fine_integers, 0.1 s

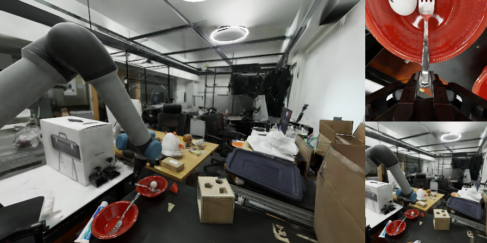R 487 299 79, -27 17 -95, -53 -85 0, 15. Camera 237 -381 556, 65 73 -19, 75 -66 2
48659,29936,7861,-29033,8275,4649,1499

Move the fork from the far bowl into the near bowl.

46425,28226,11895,-29421,7216,4711,0
